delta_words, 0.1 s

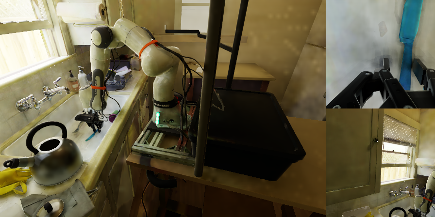R -486 765 981, 3 100 0, -96 3 27, 38. Camera 600, 0 51 86, 100 0 0

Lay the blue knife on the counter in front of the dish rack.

R left 7 down 13 away 3 tipaway 1 tipleft 1 close 7
